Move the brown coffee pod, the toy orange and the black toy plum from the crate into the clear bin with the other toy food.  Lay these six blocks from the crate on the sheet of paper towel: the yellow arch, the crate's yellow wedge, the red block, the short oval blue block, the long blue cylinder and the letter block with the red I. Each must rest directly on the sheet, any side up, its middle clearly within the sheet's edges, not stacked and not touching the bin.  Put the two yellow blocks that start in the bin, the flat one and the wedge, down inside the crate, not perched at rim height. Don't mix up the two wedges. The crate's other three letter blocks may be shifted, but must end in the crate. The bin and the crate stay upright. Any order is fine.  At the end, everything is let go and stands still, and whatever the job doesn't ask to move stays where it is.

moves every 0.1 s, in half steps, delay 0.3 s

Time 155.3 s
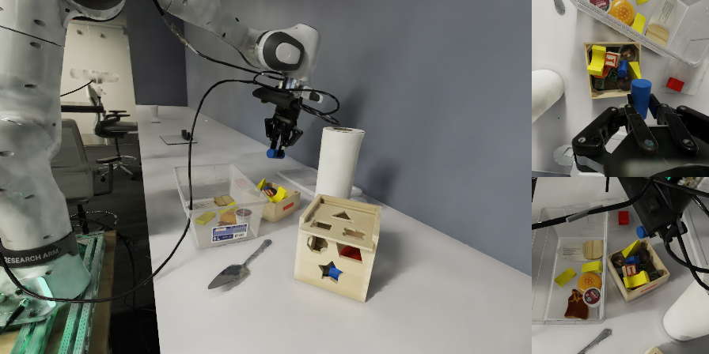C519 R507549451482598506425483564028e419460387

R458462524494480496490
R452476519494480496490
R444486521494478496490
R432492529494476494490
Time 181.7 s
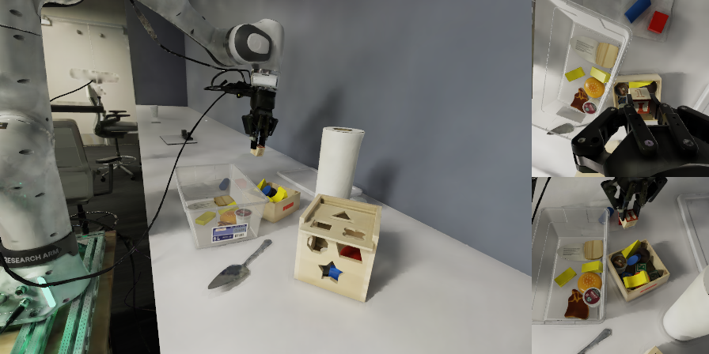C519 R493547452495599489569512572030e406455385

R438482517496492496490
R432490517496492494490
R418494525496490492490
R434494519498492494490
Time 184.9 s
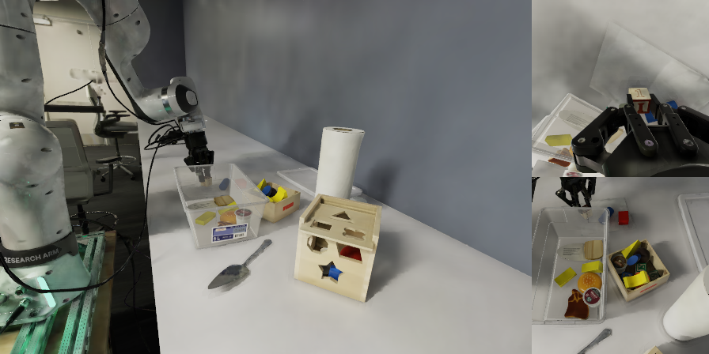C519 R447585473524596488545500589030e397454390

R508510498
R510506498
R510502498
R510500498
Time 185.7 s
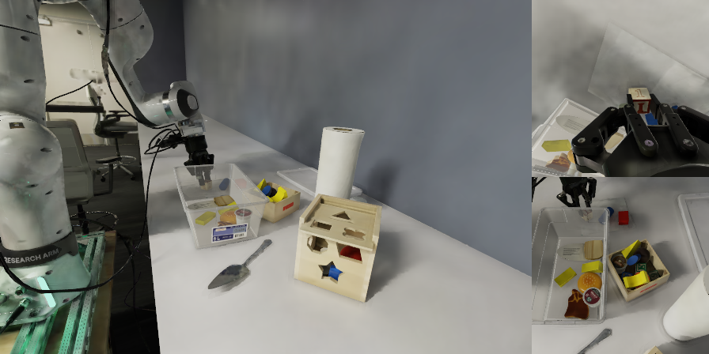C519 R448588473524596488546500589030e398455391

hold
hold
R500500500500500500516
R500502500500500500516
R500500500500500500516
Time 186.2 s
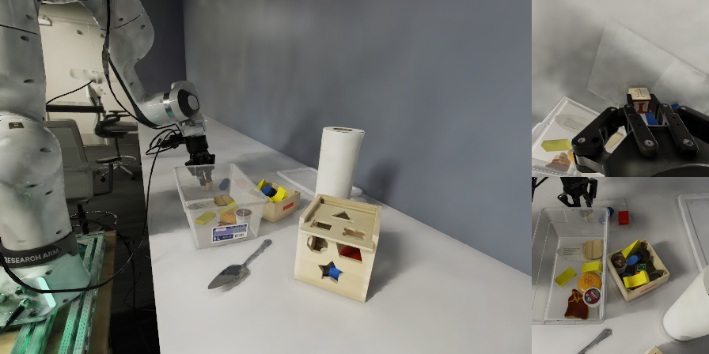C519 R448588473524596488546499589030e399455391

R500500500500500500509
R494474500
R490446498
R488402498500486500500
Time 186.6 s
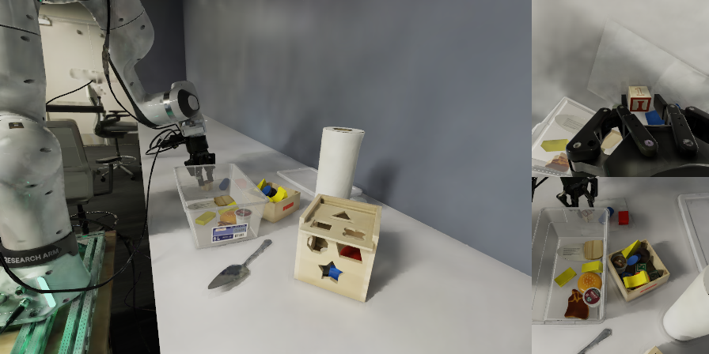C519 R448588473524596488546499589046e398455391

R486362496500474500500
R500338482500460502500
R512328468500452502500
R539346442500446502500
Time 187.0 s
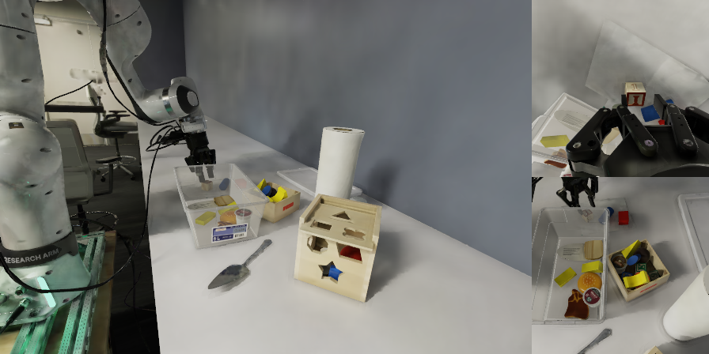C519 R449583474525596490544498590046e396454388

R559368425498444504500
R565410417498450504500
R561446419498456506500
R553468425498460506500
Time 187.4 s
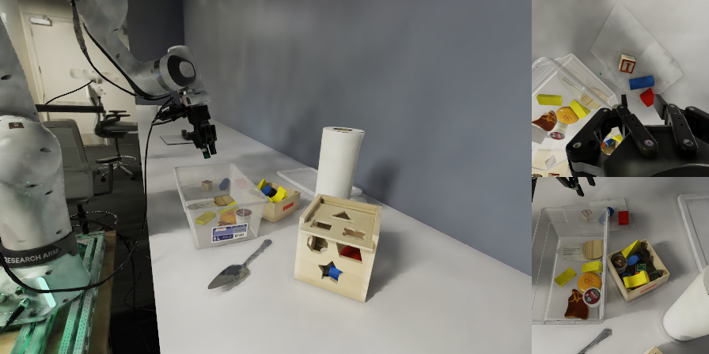C519 R455560472528596498522495598046e386451376

R533484446500470506500
R535490452502470506500
R543494452504466506500
R555496447504464504500
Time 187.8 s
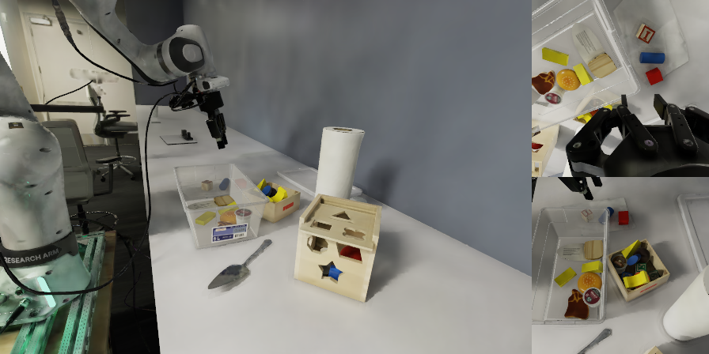C519 R467550461528596503501497600046e383450368

R542498456504470504500
R542502456504470504500
R544506459506468504500
R555510453506464504500
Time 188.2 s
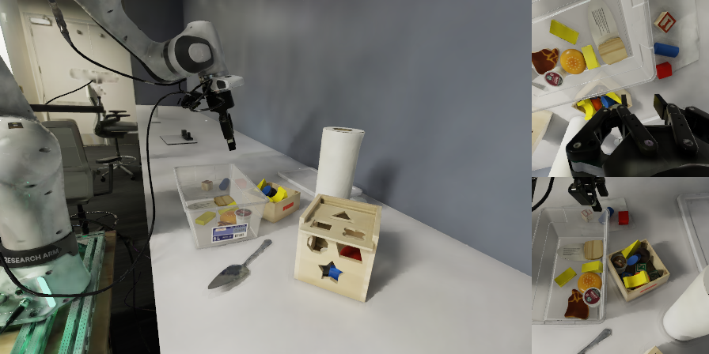C519 R476550454526596507487497599046e383450366

R544510463506472504500
R548516465504470504500
R552520467504468504500
R562524463504464504500
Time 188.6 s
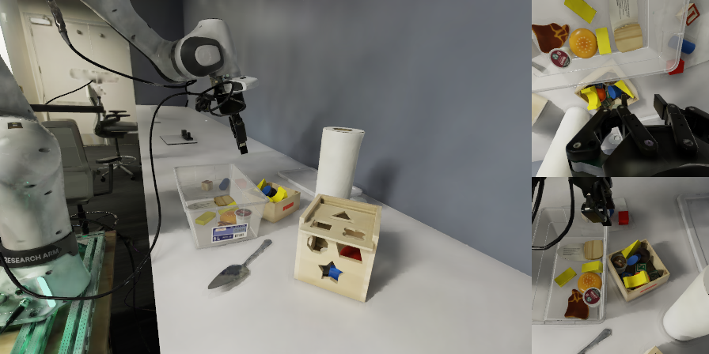C519 R485550447524596512473495596046e385450364

R552518475504470502500
R556522477504470502500
R560524479504468502500
R568530475506464502500
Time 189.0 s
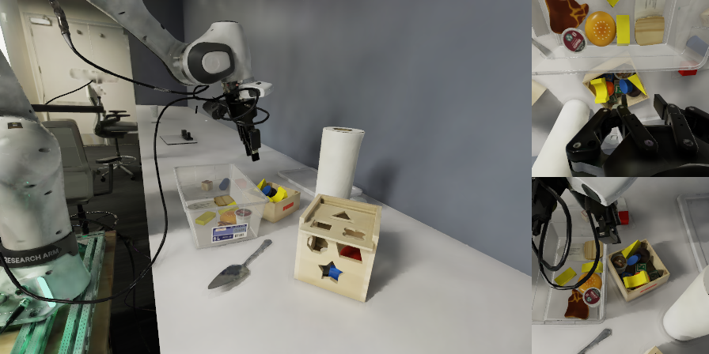C519 R493553439521596516460494591046e389450364

R558524483504470502500
R556528487504478502500
R550528495502486502500
R548528499502490502500
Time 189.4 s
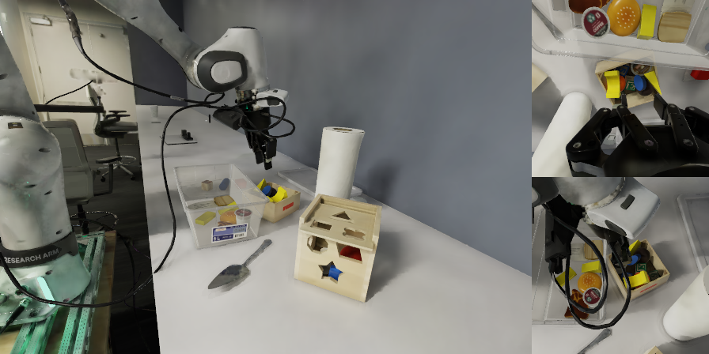C519 R502557432518596520447493585046e394451367

R544526500502492500500
R538522502504492500500
R526514506504494500500
R518512510504494500500
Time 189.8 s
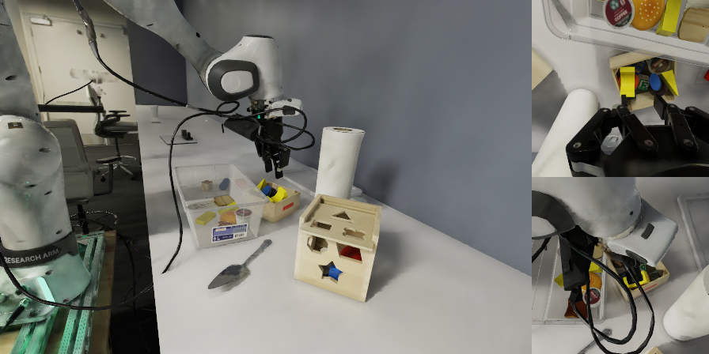C519 R509562428516596521443492581046e399452371

R514512514
R512512516
R512514516
R510516516
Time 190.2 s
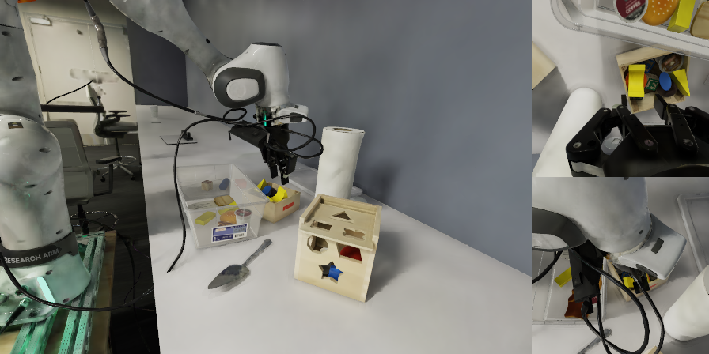C519 R512565427516596521442492581046e403452374

R510516516
R510512516
R508504516
R506498514
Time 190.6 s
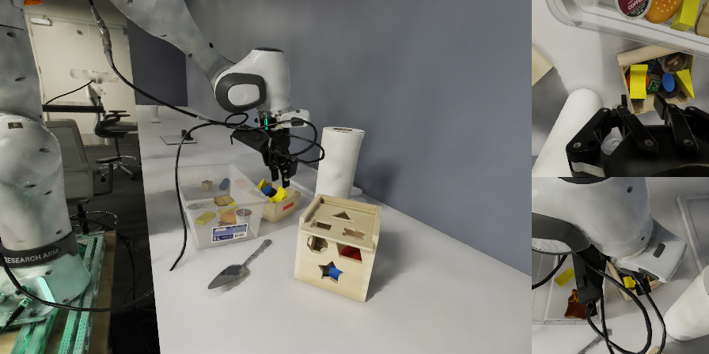C519 R513568427516596521441492581046e404453376

R506496514
R504494514
R504496514
R502496512
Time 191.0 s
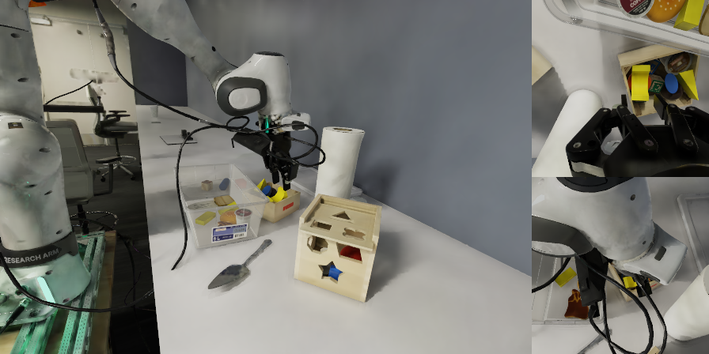C519 R514570427516596521441492581046e405453377

R502498508
R500500504
hold
hold
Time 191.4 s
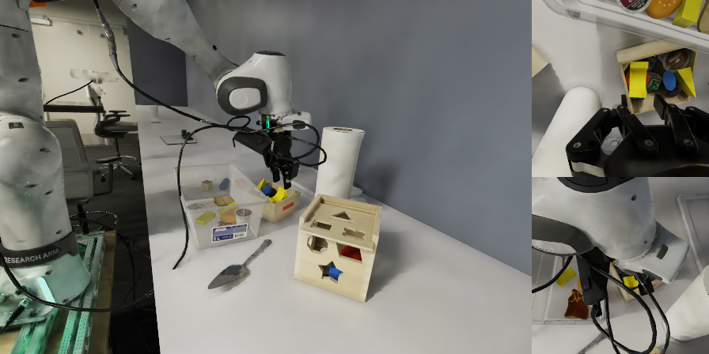C519 R514569429516596523440491580046e406453378

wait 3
R500504500
R504510502
R506514502
R508518504
R508520504
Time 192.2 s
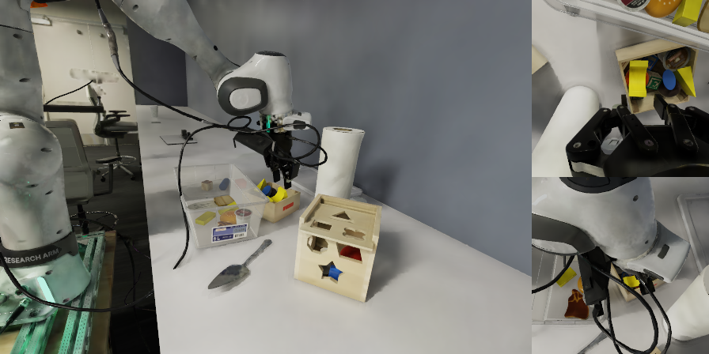C519 R515569429516596523440491579046e406454378

R508518504
R508518504
R510518506
R510516506
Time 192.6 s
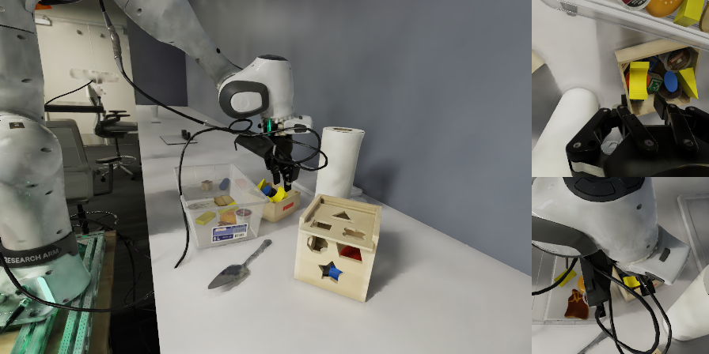C519 R515572430515596523440490579046e407454380

R510516506
R508518506
R508516506
R506514506
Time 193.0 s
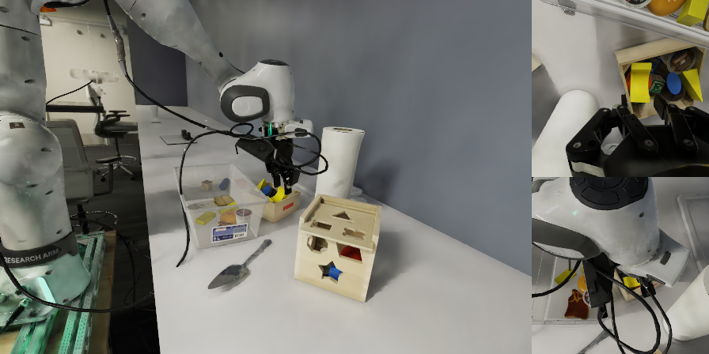C519 R515574430514596523440490579046e409455381

R504510506
R504506506
R502502504
R502500504
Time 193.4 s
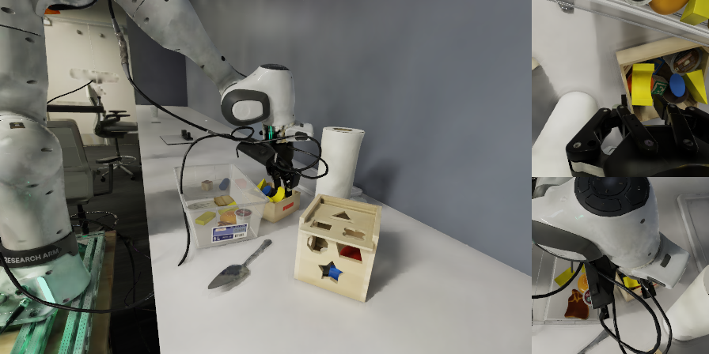C519 R516576430514596523440490579046e410456383

hold
R500500502500502496460
R498500502500502498460
R496502498498502500460
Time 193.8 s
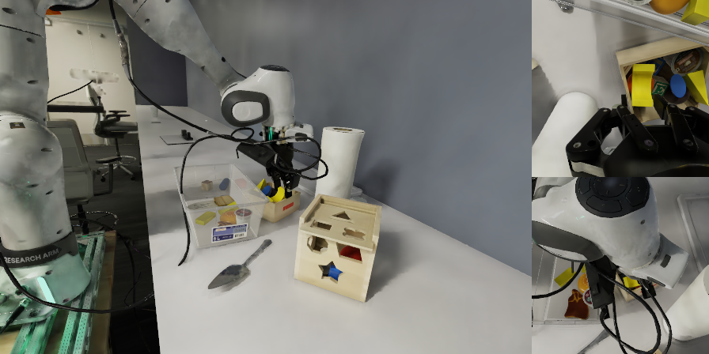C519 R516577430515596523440490579046e410456383

R494504496498502500468
R494504494498502500469
R494504494498502500469
R494504494498502500469
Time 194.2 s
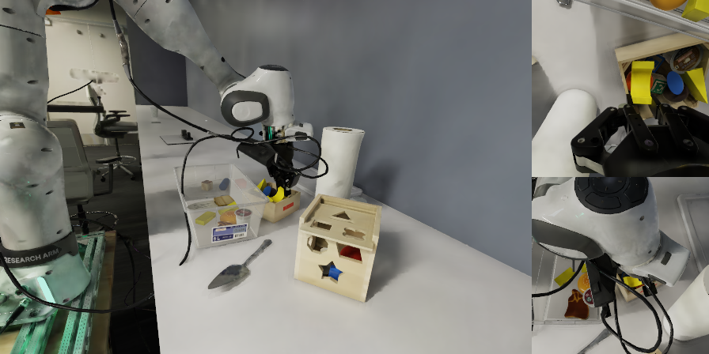C519 R516576431516596523439491579031e410456383

R494504494
R494504494
R494502494
R494502494
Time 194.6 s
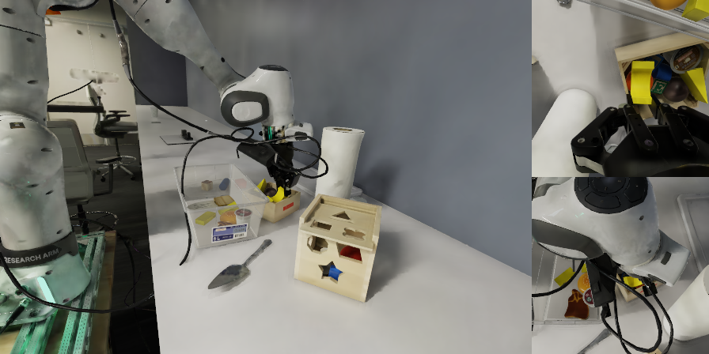C519 R516576431516596523439491579030e410456383

R494502494
R494502494
R494502494
R494502496
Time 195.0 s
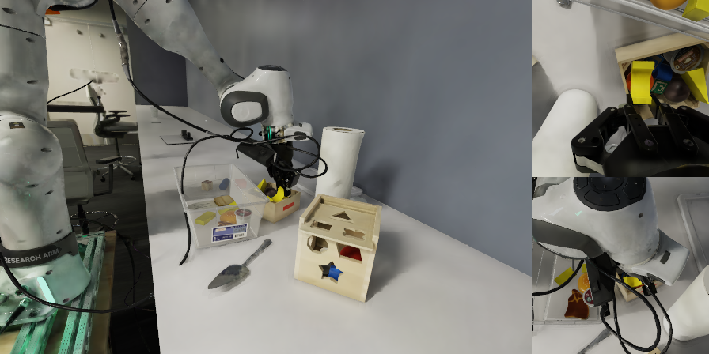C519 R516576431517596522440492580030e410456383

R496502496
R496502496
R496502498
R496502498
hold
R494486498
R492468496
R490434502498498502490
R490400508498496504490
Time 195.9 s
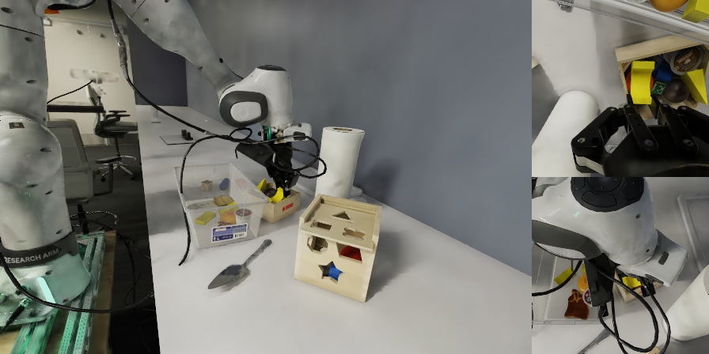C519 R516576431517596522440492580030e409455382

R480370532496492506490
R473350552494488508490
R457356578492486508490
R445370595490486508490
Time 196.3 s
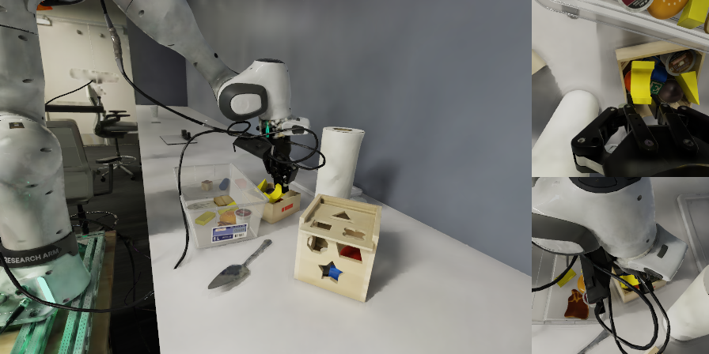C519 R514571430515597519439494579030e407454379

R439404595490488508490
R437430589490488508490
R439448581490490506490
R461462556492494504490
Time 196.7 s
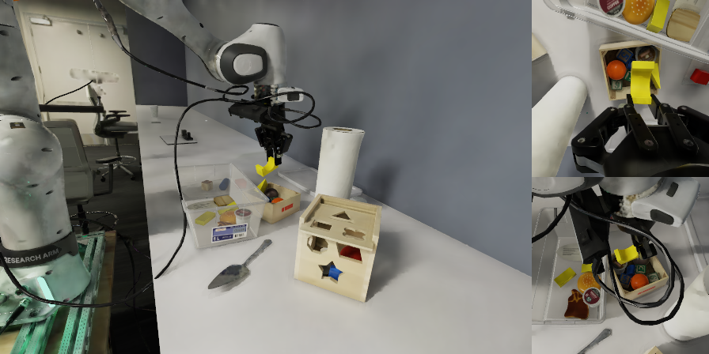C519 R506553439511598515434496575030e400452374

R457466556492494504490
R449468557492492506490
R437468565492490506490
R453468555494494506490
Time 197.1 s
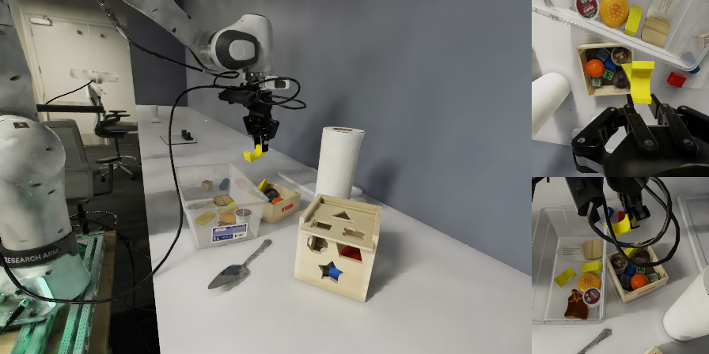C519 R497548449508599511431498572030e398452375

R447474555494494506490
R443478555494492506490
R433484561492490506490
R447482551494492504490
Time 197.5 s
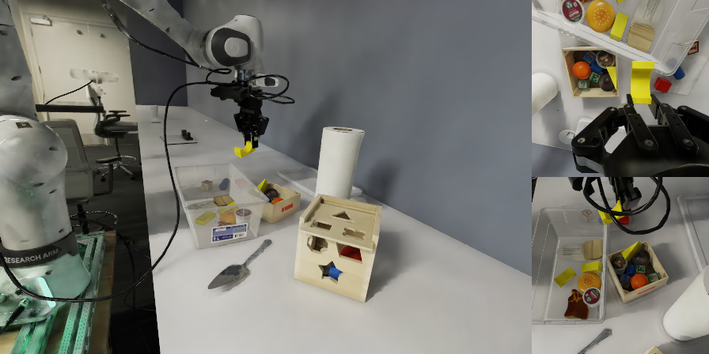C519 R489547456506600507428499569030e397452376

R443488551492492504490
R439494551492492506490
R429500555492492506490
R447498547494494506490
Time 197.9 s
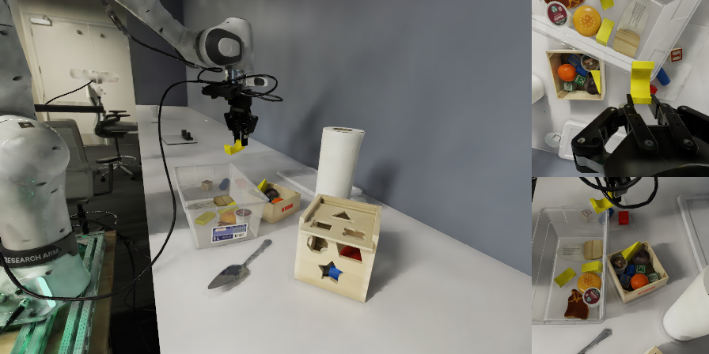C519 R480548462504600503425501566030e396452377

R443506545492494506490
R440514543492492506490
R429522549490492506490
R444514541492492506490
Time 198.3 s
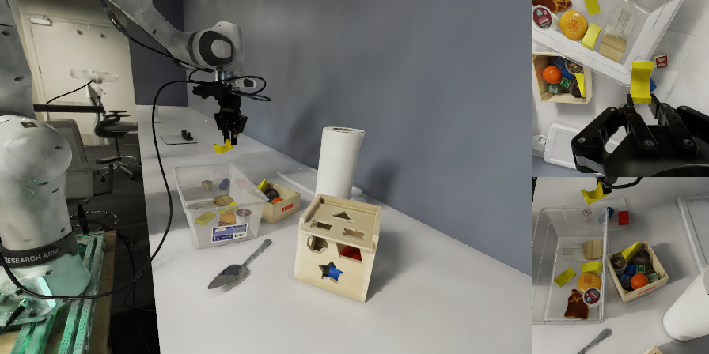C519 R470549468502600500423502564030e395452379

R442520539492492506490
R440526537492492506490
R432534539490492506490
R446524533492494506490
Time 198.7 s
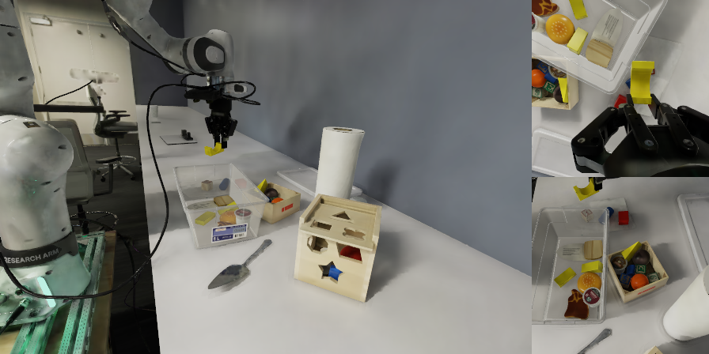C519 R461554472500600496421503561030e395452381

R448532533492494506490
R448540533492492506490
R440550535492490506490
R454536533494494504490
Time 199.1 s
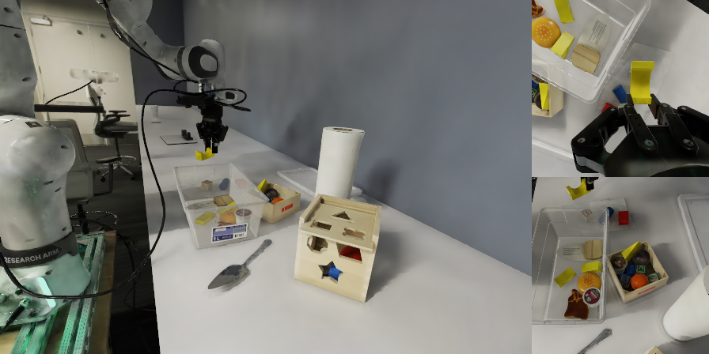C519 R452560475498600491418504558030e396453385

R458546534496494504490
R464554534496492504490
R460568534496492504490
R470552532498494504490
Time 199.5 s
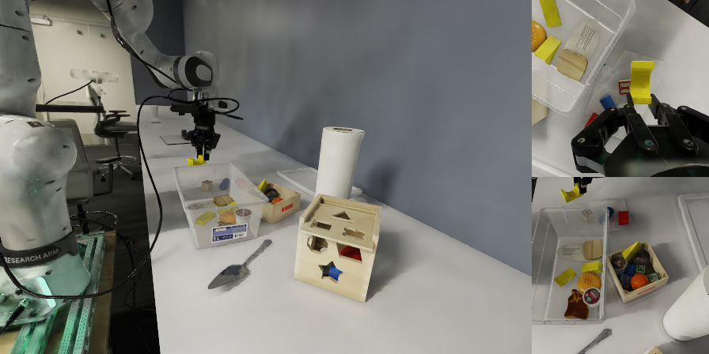C519 R444567477496599486416505554030e396454389

R478552532
R486548530
R490546528
R488542528
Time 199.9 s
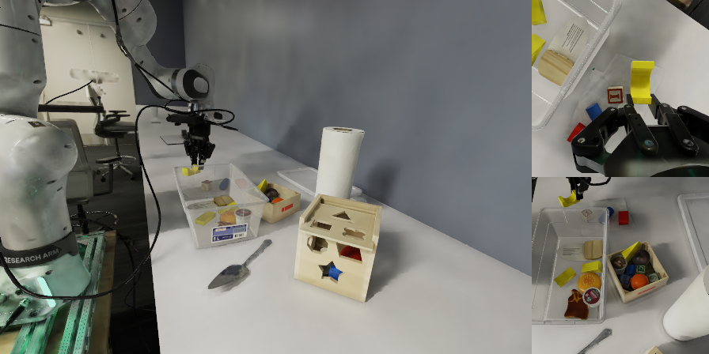C519 R439577477495598482414505551030e398455393

R490534528
R492526528
R494520528
R496516528
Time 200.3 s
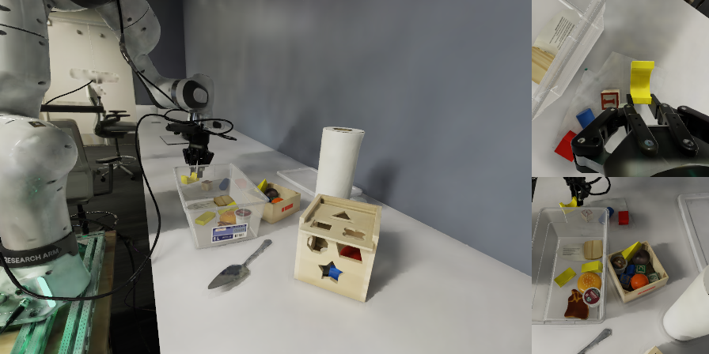C519 R438584478494598482414505551030e399457397

R496516526
R498516526
R498516526
R498510526
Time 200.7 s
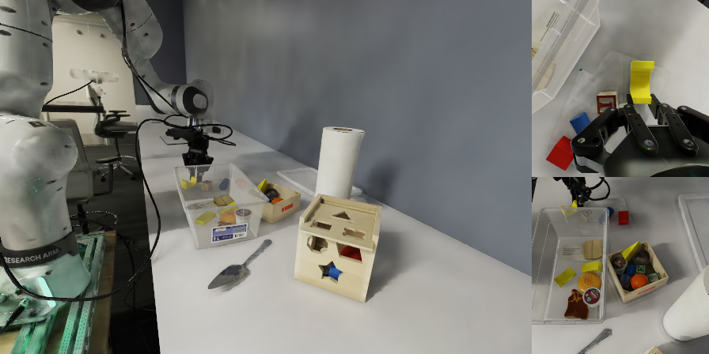C519 R437588478494598482414504551030e400458399

R498504526
R498500526
R498500526
R498500526
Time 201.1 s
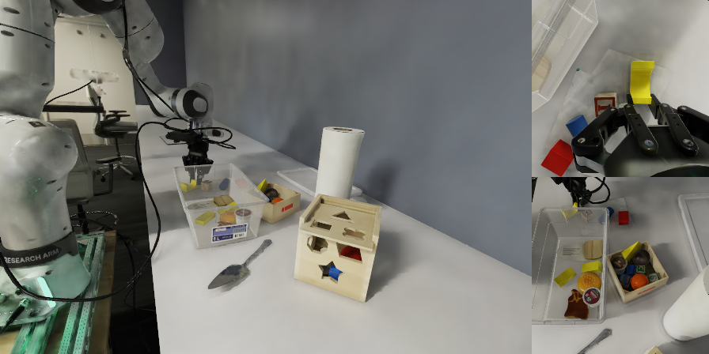C519 R437591478494598482414504551030e401458400

R500500520
R502502514
R504502508
R504502502
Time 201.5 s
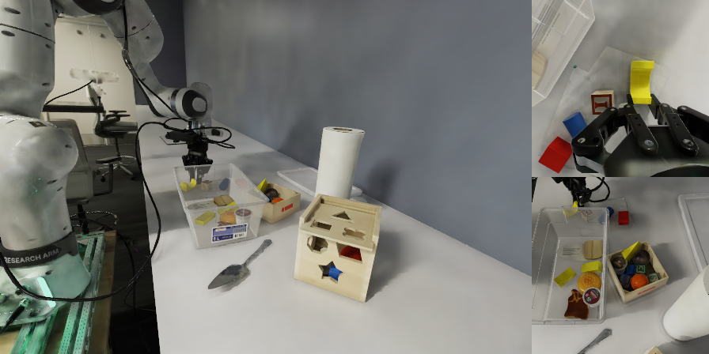C519 R436591480495598483414504550030e401458400

hold
hold
hold
hold
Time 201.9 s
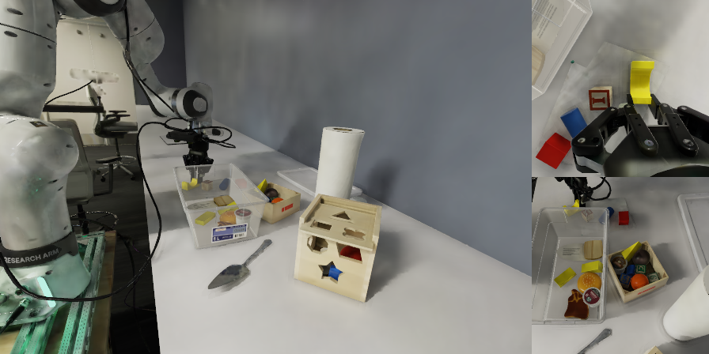C519 R437591481495599484414504551030e401459402

hold
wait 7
R498500498498498500515
R498502498498498500515
R498500498498498500515
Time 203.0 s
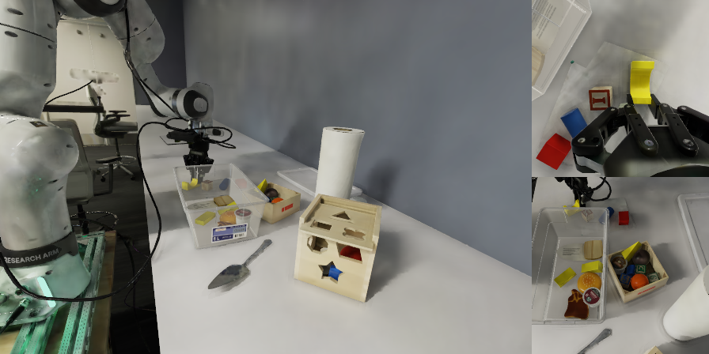C519 R437591481495599484414504551030e401459402

R498496498500498500507
R500462502
R502432502
R524396504504500498482
